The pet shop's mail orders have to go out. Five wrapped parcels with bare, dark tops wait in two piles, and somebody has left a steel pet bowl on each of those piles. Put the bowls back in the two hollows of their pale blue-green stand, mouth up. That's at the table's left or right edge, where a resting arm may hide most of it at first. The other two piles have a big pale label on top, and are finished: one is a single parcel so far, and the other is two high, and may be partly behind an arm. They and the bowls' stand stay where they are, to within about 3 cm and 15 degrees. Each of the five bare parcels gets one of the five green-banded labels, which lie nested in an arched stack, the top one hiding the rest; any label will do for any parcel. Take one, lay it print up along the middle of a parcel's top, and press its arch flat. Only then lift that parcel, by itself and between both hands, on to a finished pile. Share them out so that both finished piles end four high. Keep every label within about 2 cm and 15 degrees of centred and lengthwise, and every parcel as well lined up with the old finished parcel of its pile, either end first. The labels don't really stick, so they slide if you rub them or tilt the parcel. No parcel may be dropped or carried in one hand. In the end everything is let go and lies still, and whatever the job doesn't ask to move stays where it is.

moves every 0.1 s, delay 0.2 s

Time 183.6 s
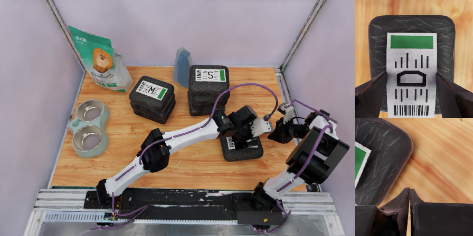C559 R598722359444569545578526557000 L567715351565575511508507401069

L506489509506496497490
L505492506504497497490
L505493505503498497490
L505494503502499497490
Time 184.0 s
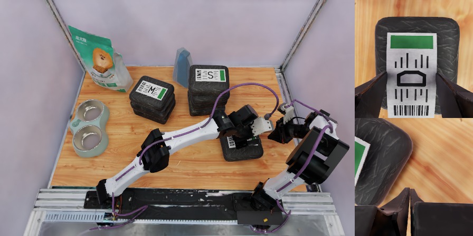C559 R598722359444569545578526557000 L568713352565575515511510401069

L503495502
L502496501
L501498500
hold
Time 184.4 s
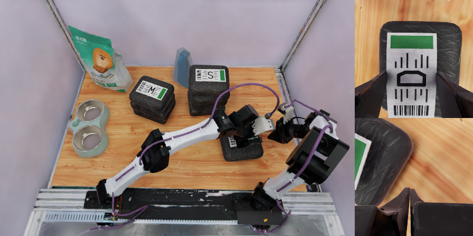C559 R598722359444569545578526557000 L569712353566573517512512402069

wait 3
L499503499497501500490
L499506499495502500490
L498513498490503499490
L499520497487504499490
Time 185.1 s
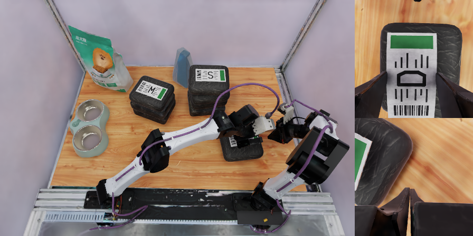C559 R598722359444569545578526557000 L569712353567572517513512402069

L499522497487503499490
L497524501489502501490
L496522502492501502490
L496518500494501502490
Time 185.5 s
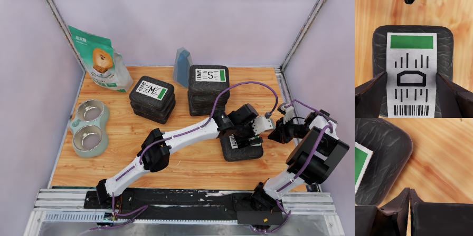C559 R598722359444569545578526557000 L570713352569572510510505401069

L497507499497501502514
L497497500499501501514
L497490501502501502512
L496485500503501502500
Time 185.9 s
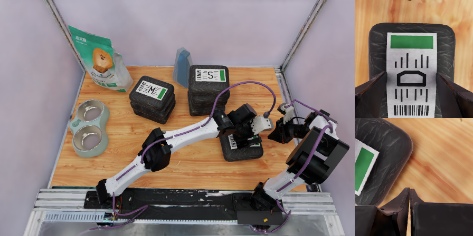C559 R598722359444569545578526557000 L570715352569572508510502401075

L495491501503501503500
L493502501502501505500
L492509500500501506500
L494510499500501506500
